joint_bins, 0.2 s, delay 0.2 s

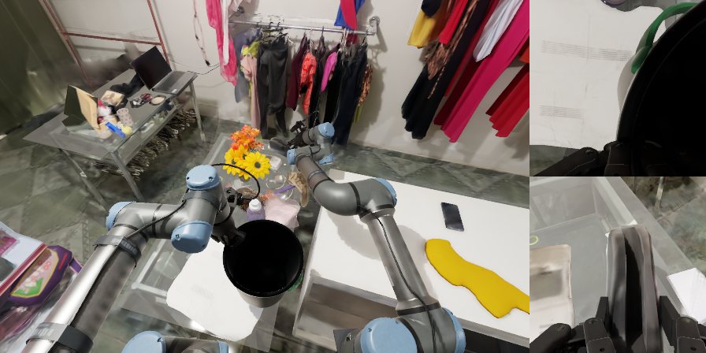R joints -81 -166 -32 -33 119 -31, 999 -163 92, 47 56 -68, 76 -65 0, 45. L joints -98 -66 -123 -82 84 11, 281 102 293, -4 -11 -99, -33 -93 12, 5. Camera -119 9 1035, 68 -3 -73, -5 -100 0

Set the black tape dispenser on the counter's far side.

128 128 128 128 128 128 13 128 128 128 128 128 128 1
